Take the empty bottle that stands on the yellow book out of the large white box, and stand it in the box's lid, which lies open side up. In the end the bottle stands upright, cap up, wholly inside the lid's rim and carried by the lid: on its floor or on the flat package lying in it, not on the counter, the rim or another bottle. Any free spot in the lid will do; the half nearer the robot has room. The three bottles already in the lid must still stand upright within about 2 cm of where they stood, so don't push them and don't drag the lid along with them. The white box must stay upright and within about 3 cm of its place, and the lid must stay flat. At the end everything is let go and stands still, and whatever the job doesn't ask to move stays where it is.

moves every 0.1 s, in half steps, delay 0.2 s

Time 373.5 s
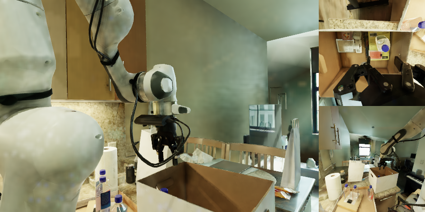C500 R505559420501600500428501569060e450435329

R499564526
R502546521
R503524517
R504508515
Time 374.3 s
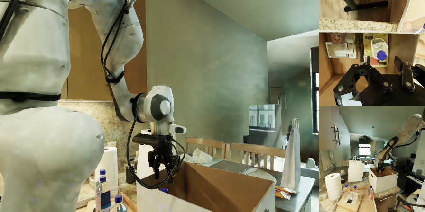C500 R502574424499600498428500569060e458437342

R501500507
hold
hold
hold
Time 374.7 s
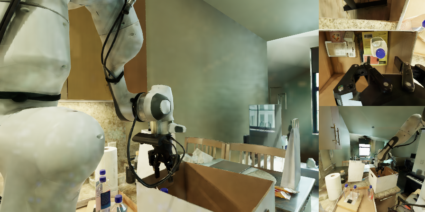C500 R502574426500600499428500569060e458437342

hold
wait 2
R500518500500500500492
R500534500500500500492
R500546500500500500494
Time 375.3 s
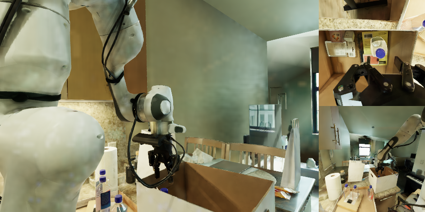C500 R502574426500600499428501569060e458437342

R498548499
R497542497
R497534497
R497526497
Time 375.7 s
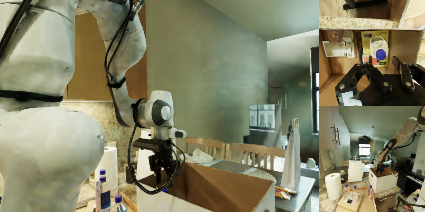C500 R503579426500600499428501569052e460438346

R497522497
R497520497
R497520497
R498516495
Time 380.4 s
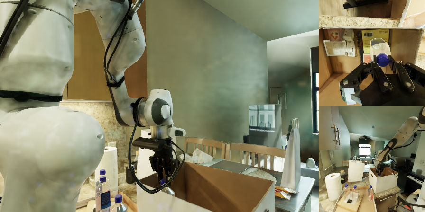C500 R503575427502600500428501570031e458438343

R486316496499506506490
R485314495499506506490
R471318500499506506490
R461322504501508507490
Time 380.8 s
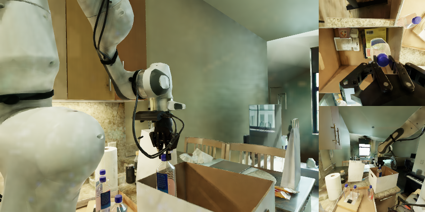C500 R504553426503600499430502571031e451435331

R422346512500508509490
R390366520498508508490
R352414524497508507490
R330452530497508505490
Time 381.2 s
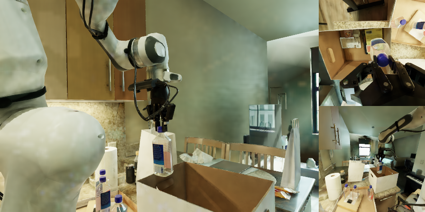C500 R499524426503600501433501574031e444435320

R319494529497508505490
R318518526497508505490
R323542522497508507490
R328556520497508507490
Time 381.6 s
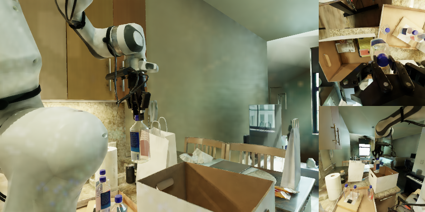C500 R476516431502600501435501576031e439436316

R339576520499510506490
R345592526500510504490
R360616526500510504490
R373634527499508506490
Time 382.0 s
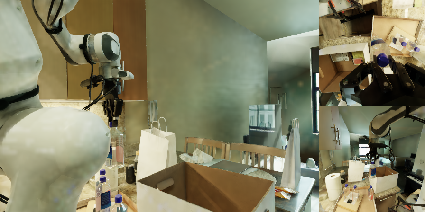C500 R452523433502600500438502579031e437436316

R396654525498508508490
R415668522498510508490
R440676516498510508490
R458678514497510507490
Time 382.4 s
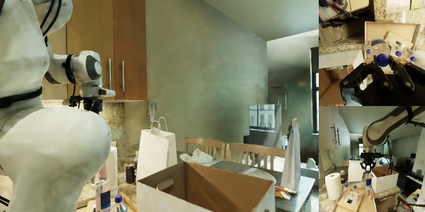C500 R434541436503600501441501581031e437436322

R475666511497506505490
R482652511497504505490
R486626511497502505490
R486606511497502505490
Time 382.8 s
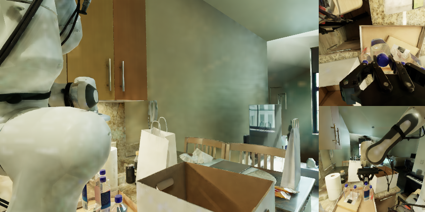C500 R430566436502600500444501583031e442436336

R485578513499502506490
R486556511499502506490
R489534510
R493518510
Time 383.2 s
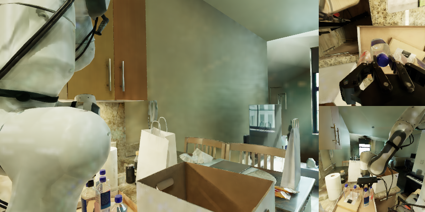C500 R429581436502600500444501583031e447439349

R495508511
R497504512
R497504512
R497504512
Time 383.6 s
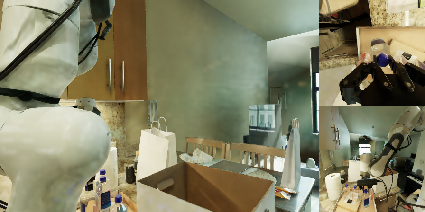C500 R428583436501600499445501583031e448440352

R495504511
R494504508
R493504506
R494502504
R496500500
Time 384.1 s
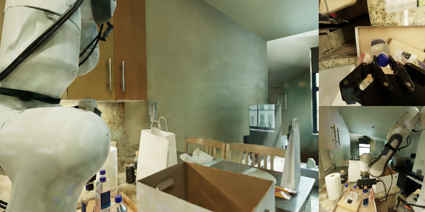C500 R428584438500600500445500584031e449440353

hold
hold
hold
hold
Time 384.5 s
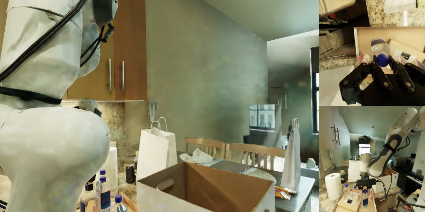C500 R428584438499600499445500584031e449440354

hold
R503520499
R503536499
R501550498
R502554496
R502550496
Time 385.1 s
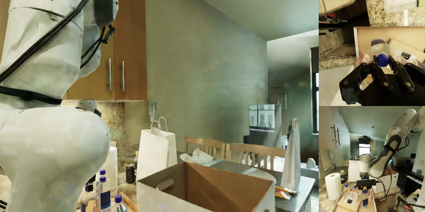C500 R428586438500600500445500583031e450441355

R499542497
R498534499
R497528501
R497524503
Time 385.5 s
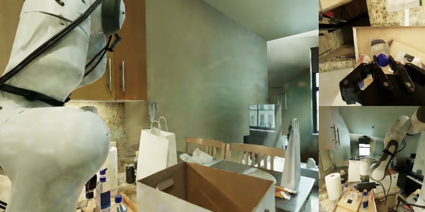C500 R428592438499600499445500584031e453443360

R497524503
R498522504
R498518504
R498514504
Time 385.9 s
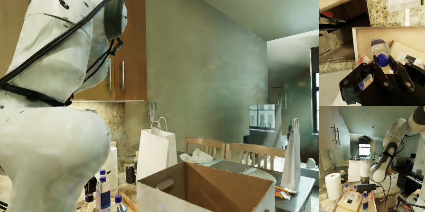C500 R428595437499600499445500584031e454445363

R498510504
R498506504
R499508502
R499508502
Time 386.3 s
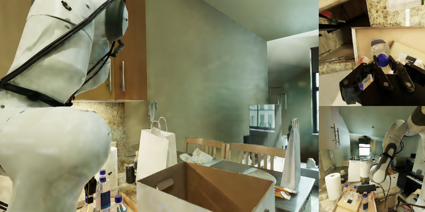C500 R428596437499600499445500584031e454445364

R499506502
R500506500
R500506500
R500506500
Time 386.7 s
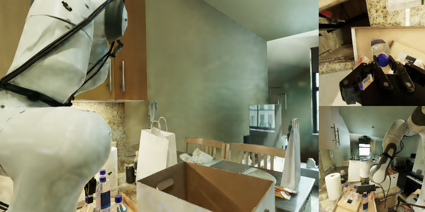C500 R428596438500600500445500584031e453445364

R500506500500500500525
R500506500500500500525
R501506498500500500525
R501506498500500500518
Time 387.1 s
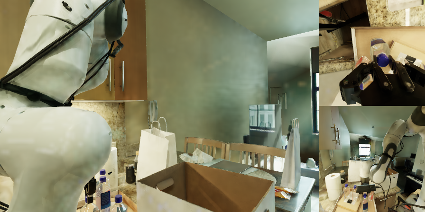C500 R428596438500600500445500584034e453445364

R500504500500500500509
hold
hold
hold
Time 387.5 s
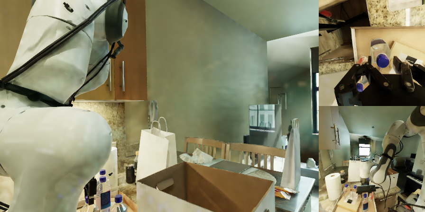C500 R428597438499600499445500584055e454446365

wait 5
R503470499
R503442499
R502398496500500500529
R504360491498498499529
R509350484497498497526
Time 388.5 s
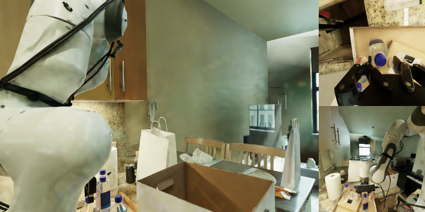C500 R427595439498600501446499584056e453445363

R512354479498496495518
R512400475495496496509
R510442474495496497500
R507476475494496499500
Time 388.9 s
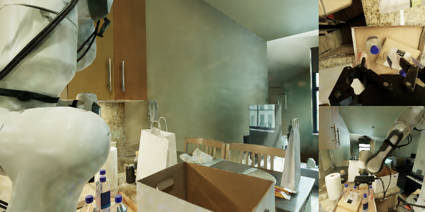C500 R427576441499600502447498585083e447439349

R505494476493496501500
R504500478495498502500
R504498482
R504496486
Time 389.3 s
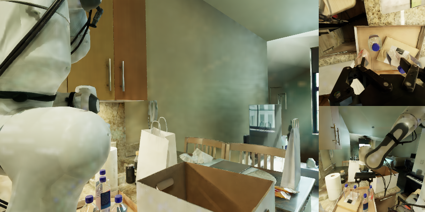C500 R427571440500600501446499584083e445437344

R503494493
R502494496
hold
hold
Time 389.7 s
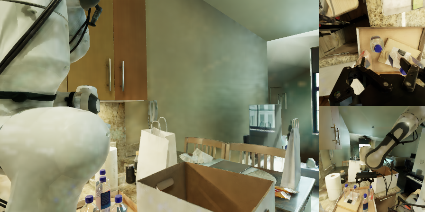C500 R428571438499600499445500584083e444437343

hold
hold
hold
hold
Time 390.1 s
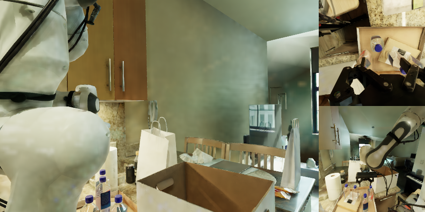C500 R428571438500600500445500584083e444437342

hold
hold
hold
hold
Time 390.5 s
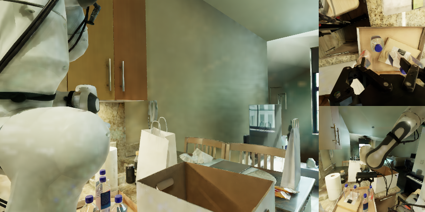C500 R428571438500600500445500584083e444437342

hold
hold
hold
hold
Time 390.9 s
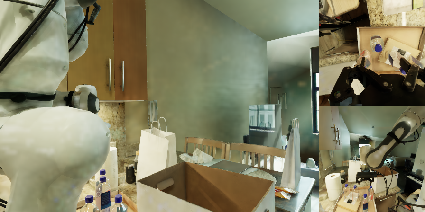C500 R428571438500600500445500584083e444437342

hold
hold
hold
hold
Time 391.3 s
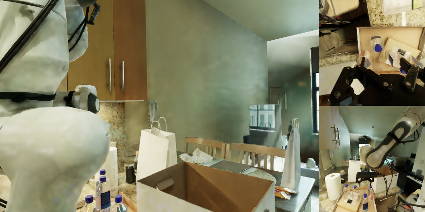C500 R428571438500600500445500584083e444437342

done
